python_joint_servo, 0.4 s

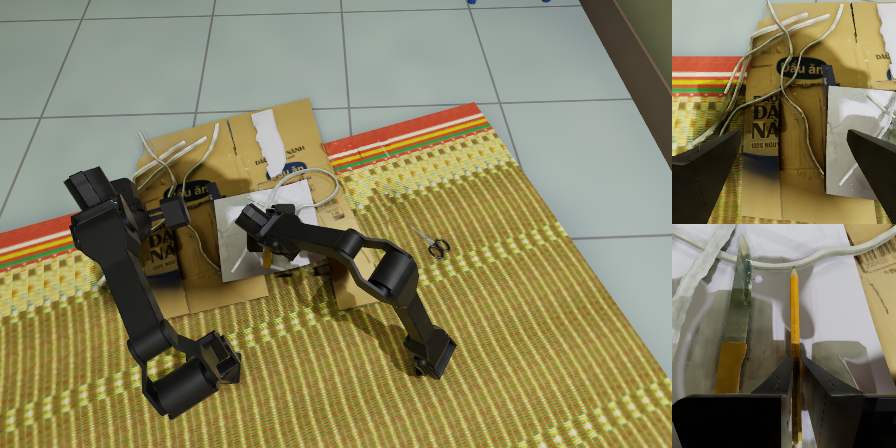R joints 54 118 80 -36 23 53, 312 88 27, 47 -1 -88, -4 -100 -1, 4. L joints 31 68 69 -56 8 11, 270 361 225, 56 17 -81, 29 -96 0, 86. Camera -123 -16 928, 46 -2 -89, -4 -100 0
right.servo_j([0.941, 2.055, 1.403, -0.622, 0.394, 0.924])
right.gripper.move(0.004)
left.servo_j([0.536, 1.184, 1.204, -0.983, 0.143, 0.193])
left.gripper.move(0.086)

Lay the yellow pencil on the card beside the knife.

right.servo_j([0.939, 2.071, 1.383, -0.588, 0.391, 0.923])
right.gripper.move(0.000)
